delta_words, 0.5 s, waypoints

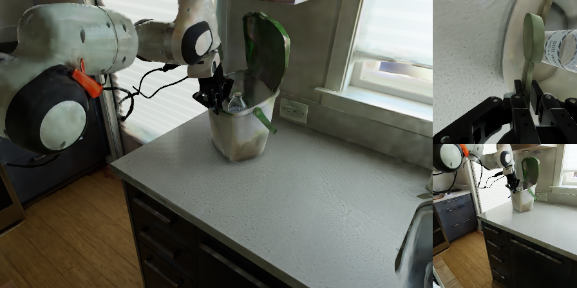R 4 452 886, 16 96 21, 82 -25 51, 10. Camera 638, 0 55 84, 100 0 0

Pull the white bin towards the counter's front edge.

R left 44 up 2 near 104 tipnear 1 ccw 18 tipleft 1 close 10
